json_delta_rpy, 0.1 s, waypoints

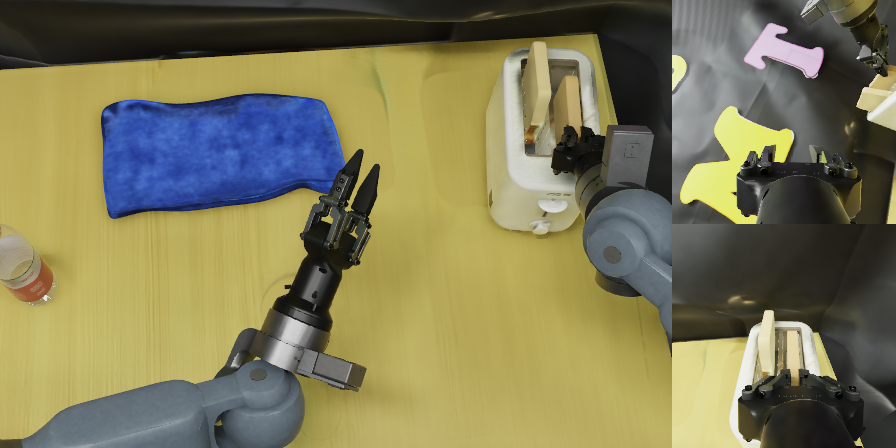R 629 -322 179, 76 -8 -65, -11 -99 0, 10. L 534 -35 306, 86 -45 24, 4 -40 -91, 49. Camera 116 29 1195, 37 -3 -93, -7 -100 0

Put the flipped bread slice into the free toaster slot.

{"right": {"position": {"x": 0.4, "y": -1.6, "z": 1.2}, "rotation": {"roll": 0.0, "pitch": -0.1, "yaw": -0.1}, "grip": 0.09}, "left": {"position": {"x": -0.3, "y": -0.1, "z": -0.6}, "rotation": {"roll": -0.5, "pitch": -0.1, "yaw": -0.2}}}
